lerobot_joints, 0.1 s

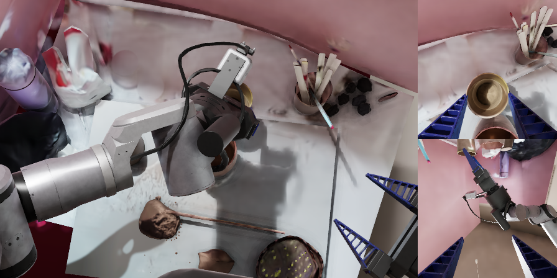R joints -18 -64 64 -76 -21 -69 112, 305 -182 264, 47 88 0, -88 47 0, 79. L joints -49 24 -60 -77 20 53 41, 475 13 102, 55 -22 -81, -37 -93 0, 64. Camera 127 0 1230, 24 4 -97, 15 -99 0
{"right_j1.pos": -17.7, "right_j2.pos": -64.4, "right_j3.pos": 64.0, "right_j4.pos": -75.5, "right_j5.pos": -20.6, "right_j6.pos": -69.1, "right_j7.pos": 112.3, "right_grip.pos": 76, "left_j1.pos": -48.6, "left_j2.pos": 23.9, "left_j3.pos": -59.9, "left_j4.pos": -77.1, "left_j5.pos": 19.8, "left_j6.pos": 53.4, "left_j7.pos": 41.3, "left_grip.pos": 62}

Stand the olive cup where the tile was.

{"right_j1.pos": -17.7, "right_j2.pos": -64.4, "right_j3.pos": 64.0, "right_j4.pos": -75.5, "right_j5.pos": -20.6, "right_j6.pos": -69.1, "right_j7.pos": 112.3, "right_grip.pos": 76, "left_j1.pos": -49.6, "left_j2.pos": 19.7, "left_j3.pos": -61.1, "left_j4.pos": -75.2, "left_j5.pos": 18.1, "left_j6.pos": 54.4, "left_j7.pos": 40.5, "left_grip.pos": 59}
